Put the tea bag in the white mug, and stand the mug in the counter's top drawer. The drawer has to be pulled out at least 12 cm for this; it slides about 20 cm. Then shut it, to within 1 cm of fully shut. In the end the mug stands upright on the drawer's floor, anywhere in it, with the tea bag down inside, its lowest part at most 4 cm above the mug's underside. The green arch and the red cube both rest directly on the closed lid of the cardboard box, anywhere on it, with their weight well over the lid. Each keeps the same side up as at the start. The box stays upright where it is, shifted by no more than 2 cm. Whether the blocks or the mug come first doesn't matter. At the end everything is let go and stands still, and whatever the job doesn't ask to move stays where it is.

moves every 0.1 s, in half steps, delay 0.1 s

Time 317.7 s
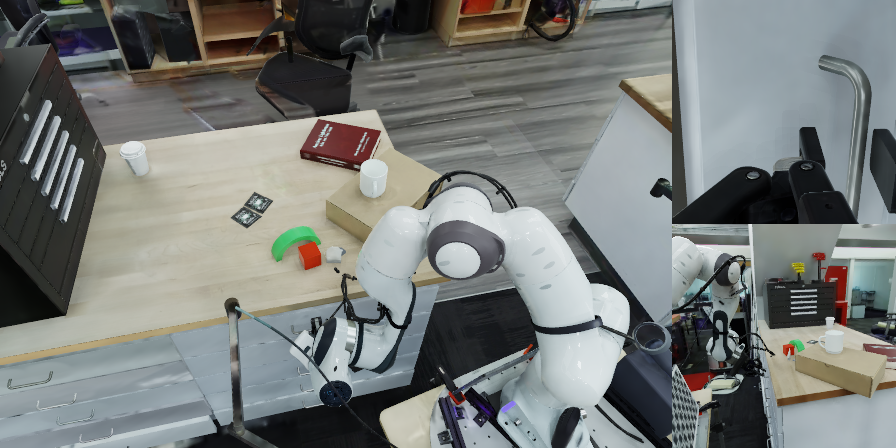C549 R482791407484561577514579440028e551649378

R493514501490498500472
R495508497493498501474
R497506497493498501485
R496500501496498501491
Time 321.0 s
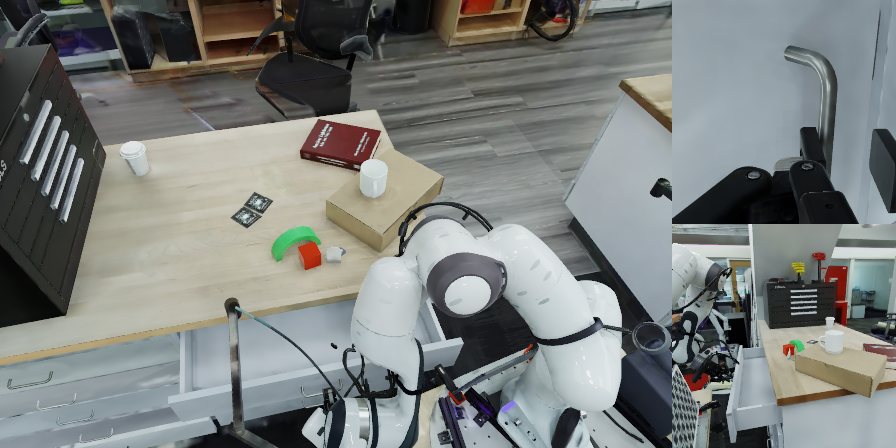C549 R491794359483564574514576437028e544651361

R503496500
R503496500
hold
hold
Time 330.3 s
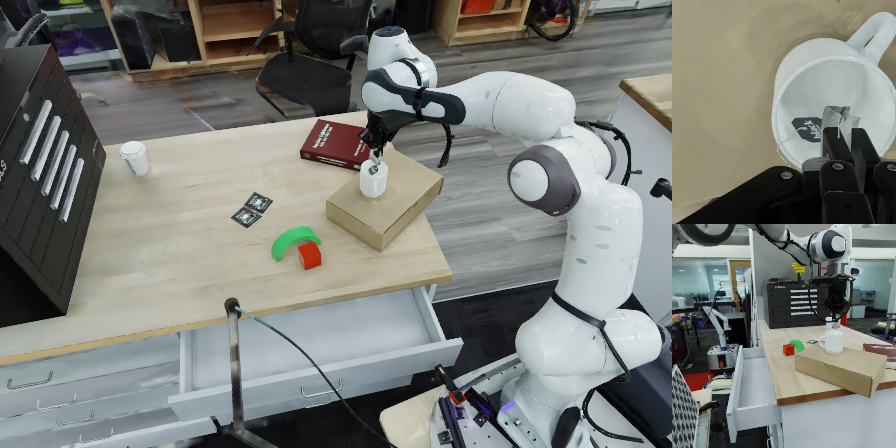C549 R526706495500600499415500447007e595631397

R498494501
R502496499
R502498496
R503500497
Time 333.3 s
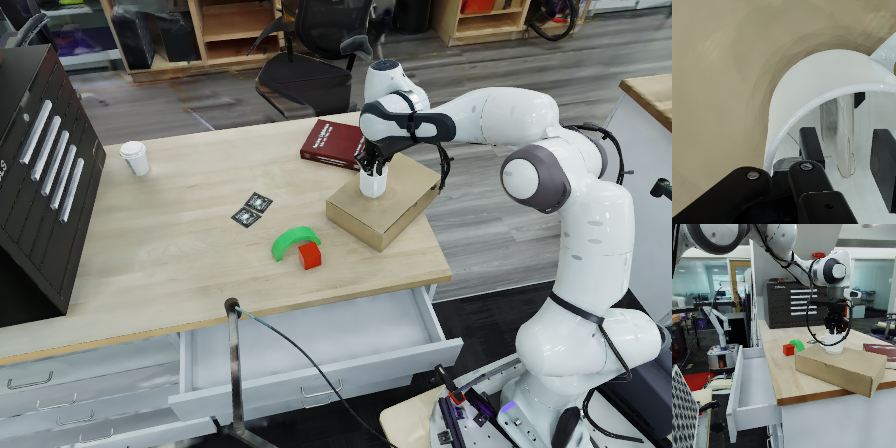C549 R525727495500600499416500446029e595635401

R500466500
R501430502
R481416487
R463412471
R452436457
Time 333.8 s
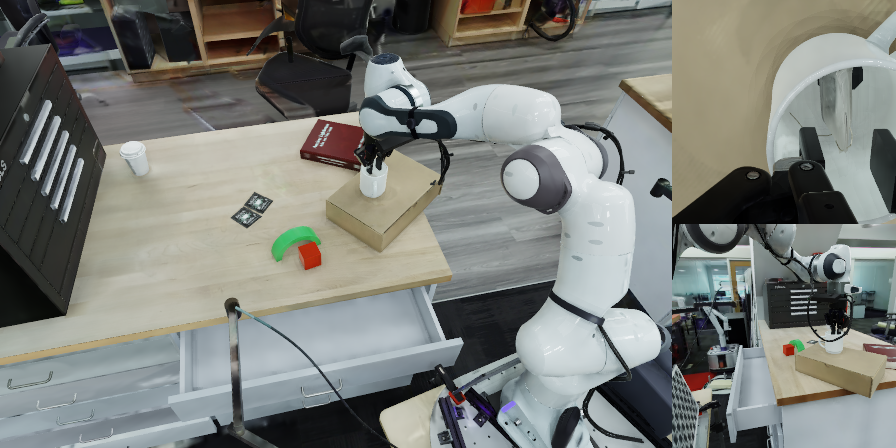C549 R524721497500600502415501447029e594634400

R448464452
R467482462494500499500
R487490474494500499500
R501490486494500499500
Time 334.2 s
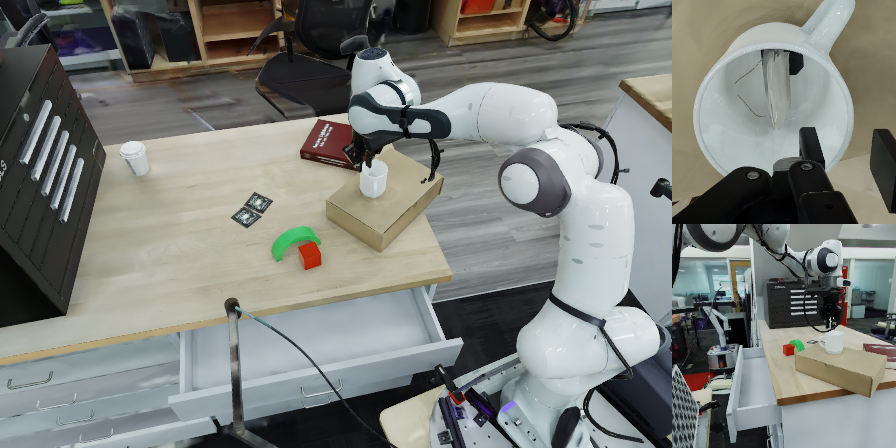C549 R516716492500600503416501446029e592633398

R510490490494500499500
R510490490494500499500
R510490490494500499500
R507490489494500499500
R504488492
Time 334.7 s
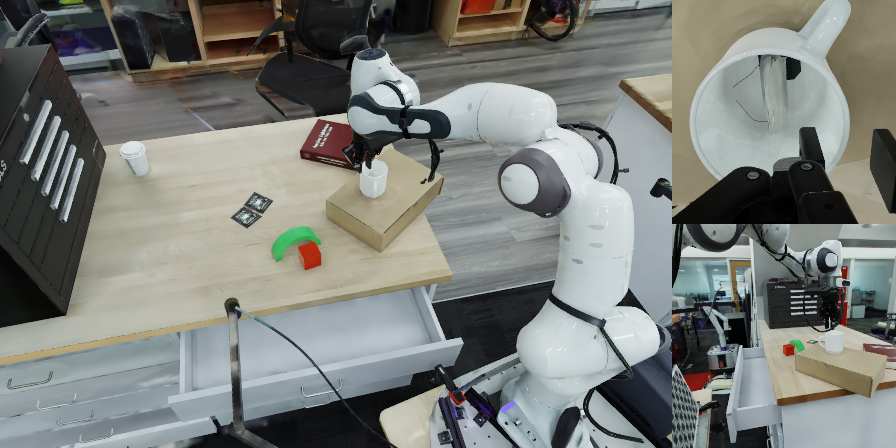C549 R517717491501600502416502446029e592633398

R498490494
R496492495
R496496498
hold
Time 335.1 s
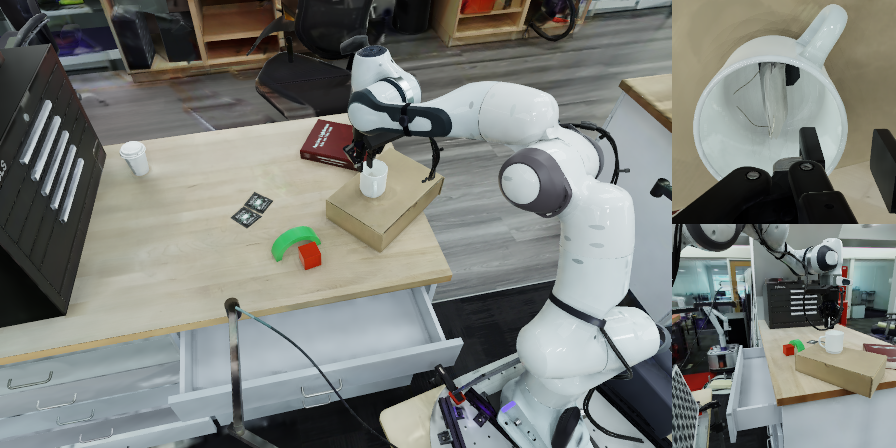C549 R517715490501600500415501447029e592632397

hold
hold
hold
R500524500
R500546500
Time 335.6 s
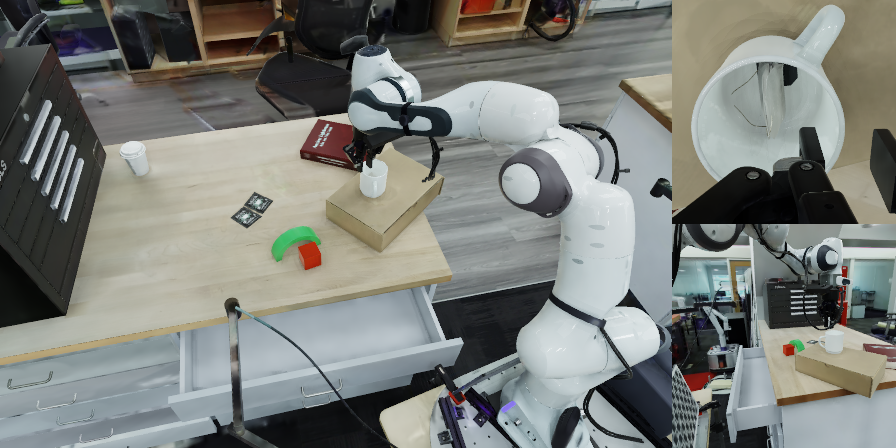C549 R517715490501600500415500447029e592633397

R500558500
R498566501
R498554507
R498540510
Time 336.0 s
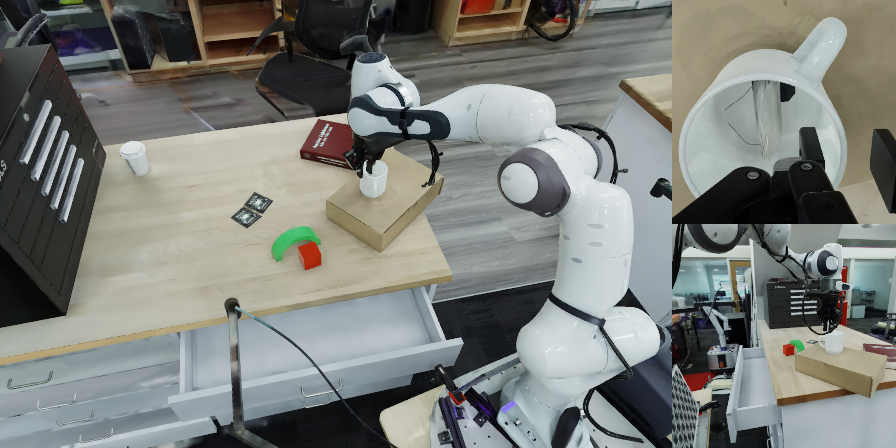C549 R517720489501600498416500446029e592633398

R499526511506500501472
R499518511506500501472
R499514511506500501474
R499514511506500501485
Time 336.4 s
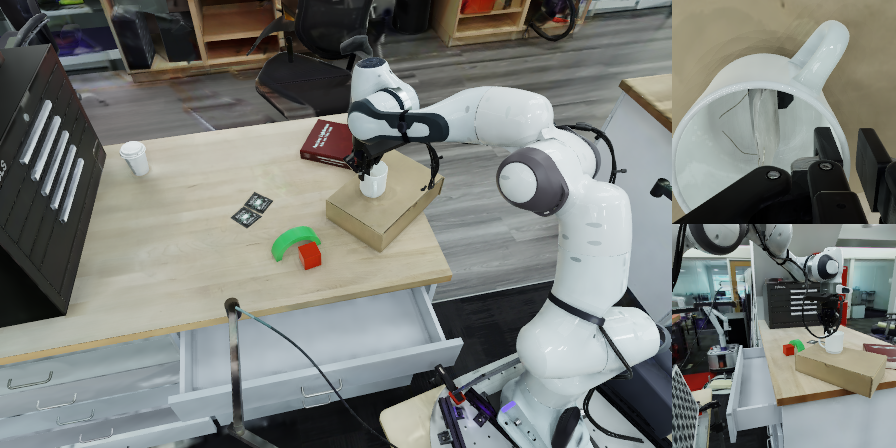C549 R517723489501600497416499446011e592634399

R499514508506500501494
R499516508506500501494
R499514508506500501494
R499514508
R499514508
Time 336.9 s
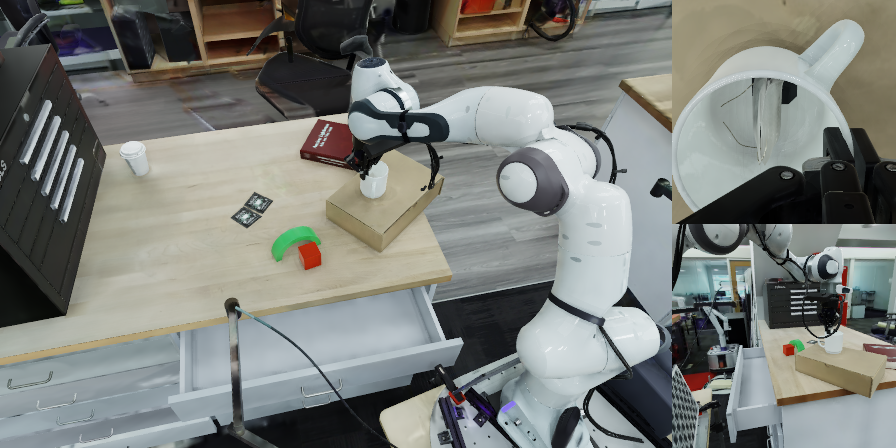C549 R517723489500600497416499446006e592634399

R499514508
R499514508
R498480504
R497446500506504501494
R487416462506508501494
R478390425503512500494
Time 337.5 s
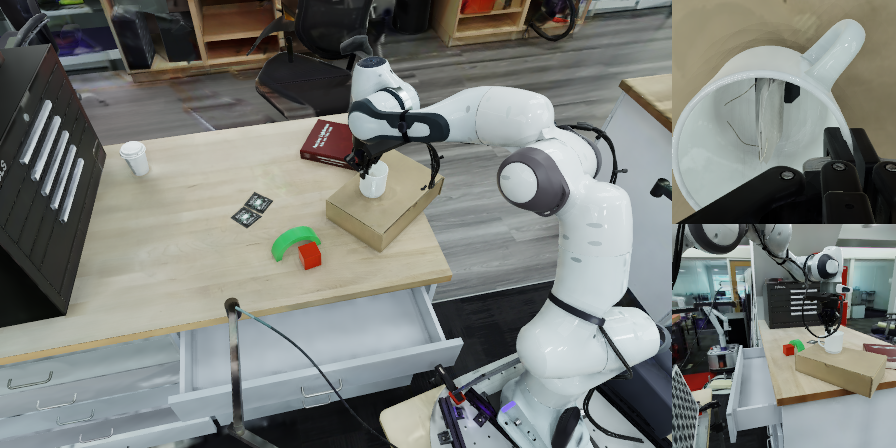C549 R517721489500600498416499446006e592633398

R470402377502516499494
R470424339500518497494
R475460320501518494494
R481486317502518493494
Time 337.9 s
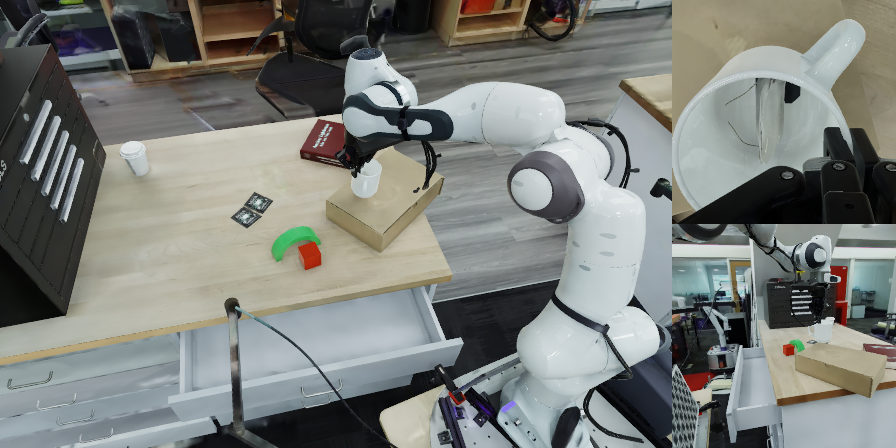C549 R509711476497600499413497450006e592626389

R483502323503518495494
R485508329505518496494
R485506332503518497494
R485504335506518498494
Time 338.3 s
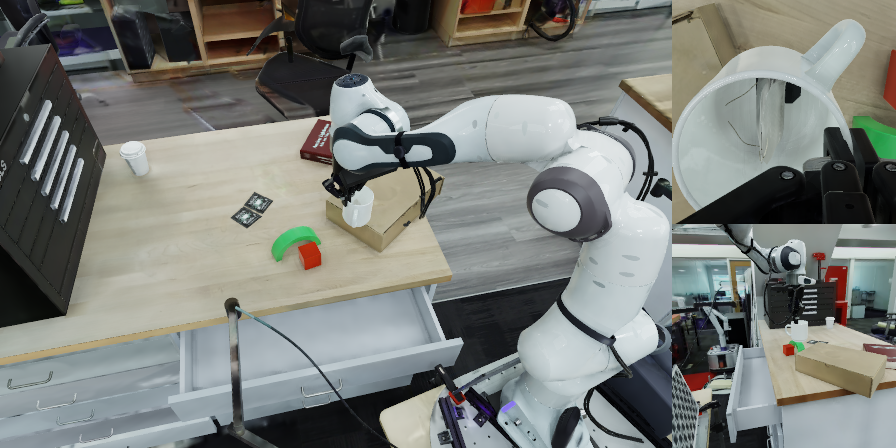C549 R503713450499600498411498455006e592619375

R483502336506518498494
R480502336506516498494
R480510339506518498494
R479518344506518501494
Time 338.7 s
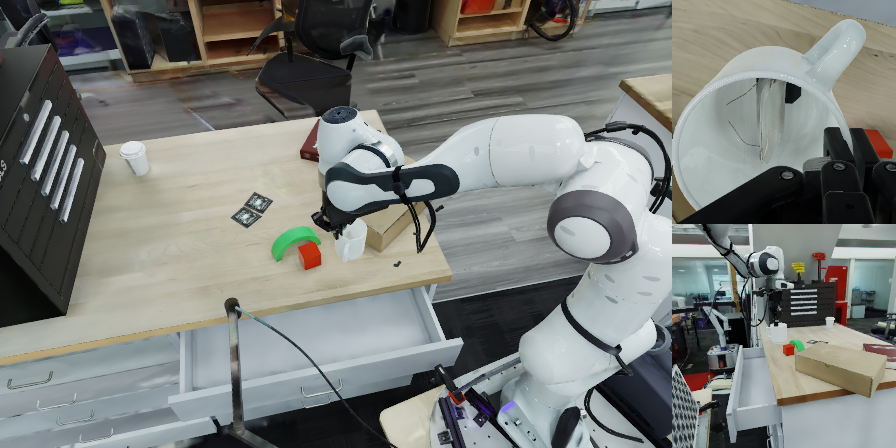C549 R497716425500600497408499460006e593615363

R481544359506520501494
R484566372506520501494
R489596401504520499494
R492618424504520499494
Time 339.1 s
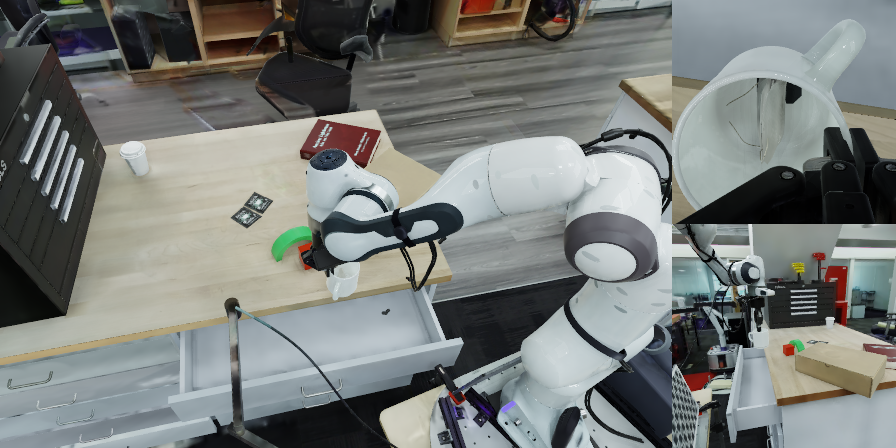C549 R492725403500600498406499466006e593614356

R496638457504518499494
R492650478502516499494
R491658492500516500494
R487660497497514500494
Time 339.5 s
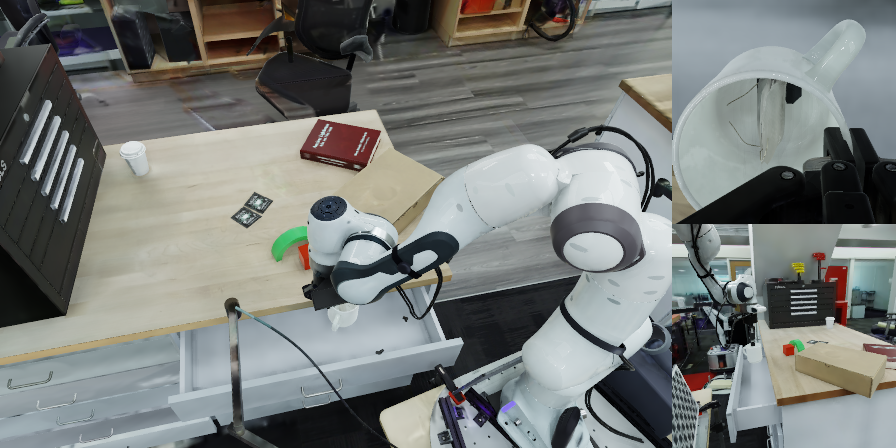C549 R493746395500600501404500473006e588616363

R486658501497512500494
R484652500500508500494
R482628499500506500494
R477604500
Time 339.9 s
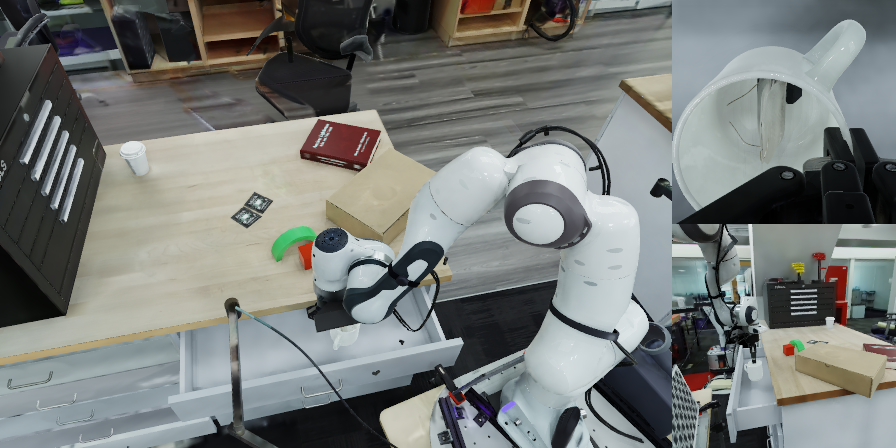C549 R495770395500600499403500476006e579625377

R473566504
R471540508
R473514511506504501494
R476500512506504501495
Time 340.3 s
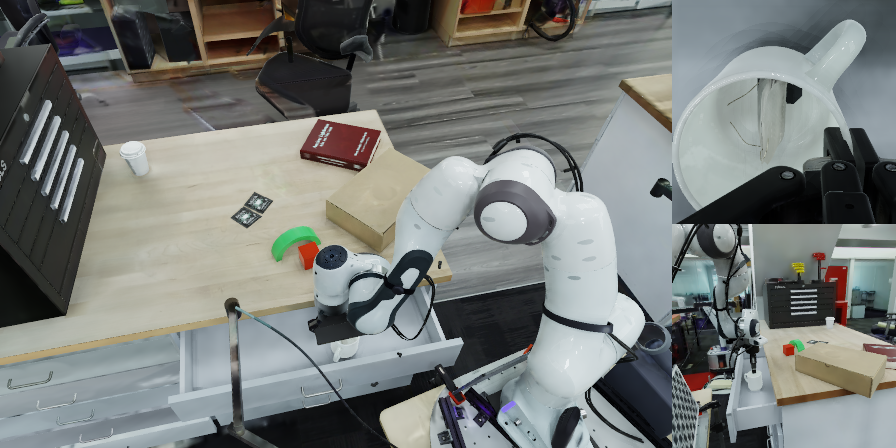C549 R495783394500600497403500477006e572632384

R479492509506504501494
R481490508506504501494
R483492508506504501494
R483492508
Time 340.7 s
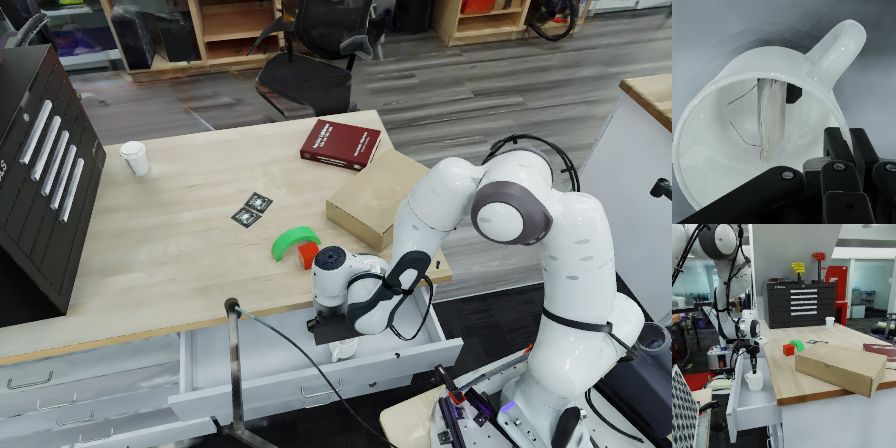C549 R494783394500600498403500477006e571633384

R487494506
R491496505
R497498503
hold
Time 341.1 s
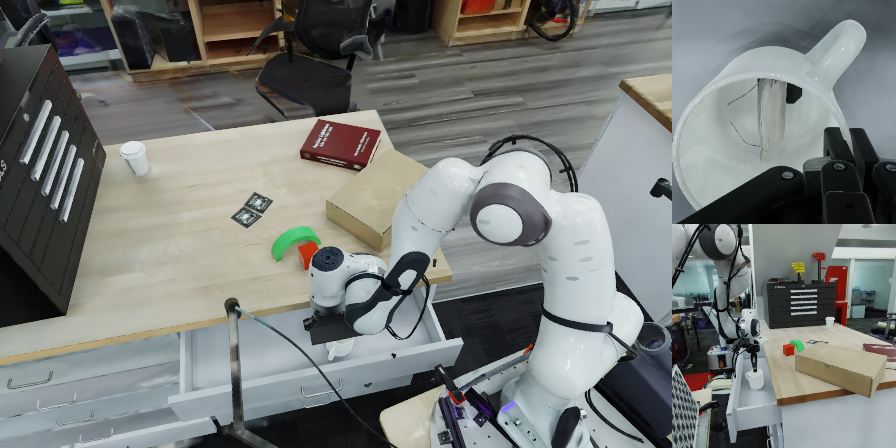C549 R491783395499600500402499479006e571633383

R504500502
R506500501
R504500499
hold
hold
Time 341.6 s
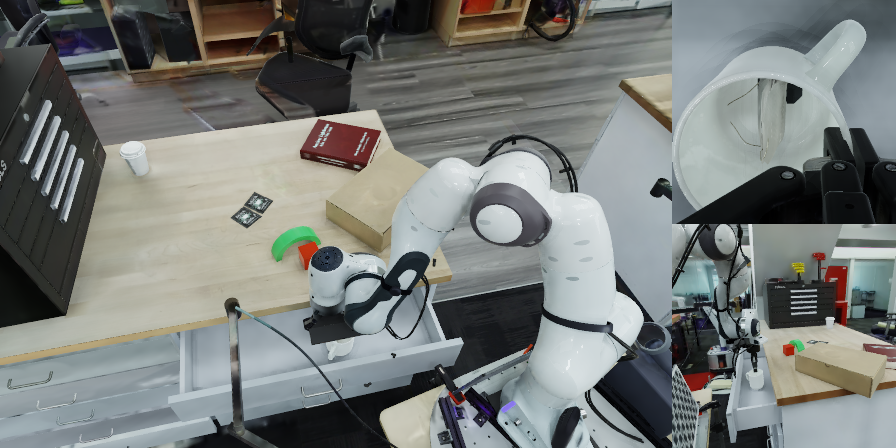C549 R492783395499600500402500479006e571633383

hold
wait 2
R499510498
R500522500
R500522500500500500520
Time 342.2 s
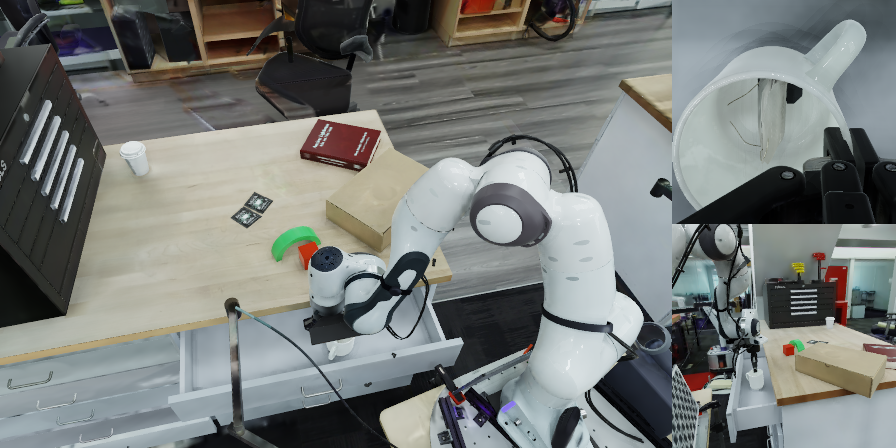C549 R492783395500600500402500479006e571633383

R498518501500500500520
R497512500498500501520
R499510498498500501510
R502510499
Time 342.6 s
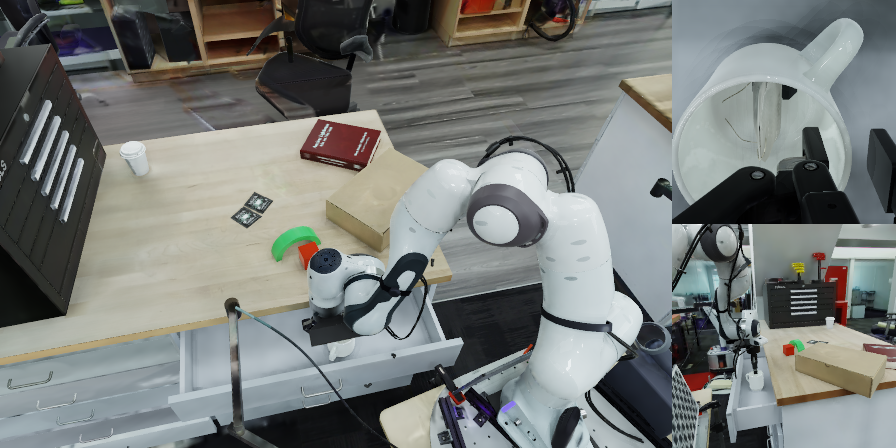C549 R492784395500600500402501478026e570634384

R502510499
R502510499
R500508500
R497504500
